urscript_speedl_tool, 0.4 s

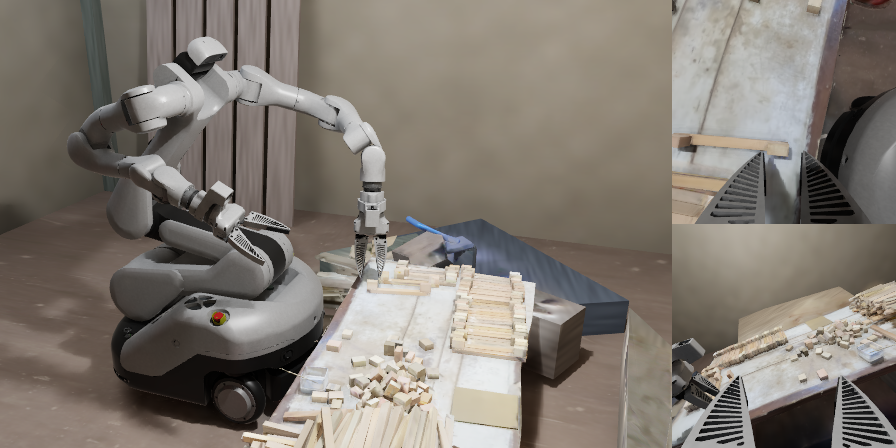R -159 625 1551, 87 40 -30, -43 31 -85, 119. L 100 789 1750, -2 98 -20, -100 -1 3, 46. Camera 849, 0 34 94, 100 0 0

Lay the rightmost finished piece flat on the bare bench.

speedl(in_tool([0.000, 0.000, 0.000, 0.00, 0.00, 0.00]), a=5) # right
rq_move(2) # right
speedl(in_tool([0.000, -0.003, 0.068, -0.03, -0.15, 0.17]), a=5) # left
rq_move(148) # left
